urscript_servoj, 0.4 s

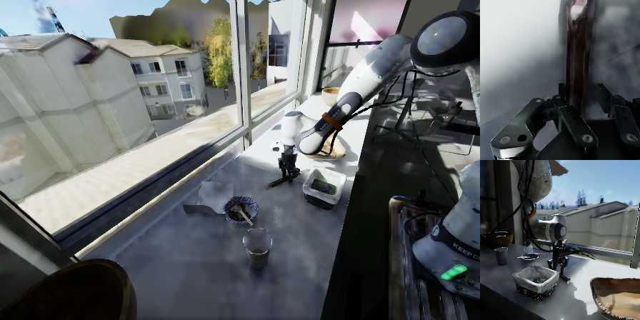R joints 135 -33 -150 -120 -32 146 -54, 551 -133 15, -2 0 -100, -88 48 2, 46. Camera 322 564 615, 50 -66 -56, -82 -57 -6
servoj([2.3600, -0.5833, -2.6166, -2.0949, -0.5546, 2.5495, -0.9362])
rq_move(121)

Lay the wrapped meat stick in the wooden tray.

servoj([2.3381, -0.5961, -2.5814, -2.0928, -0.5833, 2.5608, -0.9183])
